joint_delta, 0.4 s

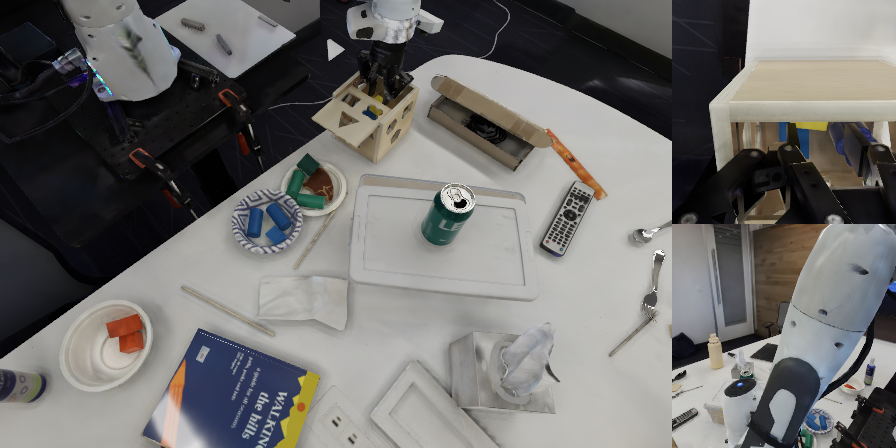R joints 72 41 -17 -127 39 161 108, 330 374 100, -2 -2 -100, 100 2 -3, 38. Camera 693 -178 728, -30 34 -89, 74 68 1

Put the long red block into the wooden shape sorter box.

R534423453449472483501501
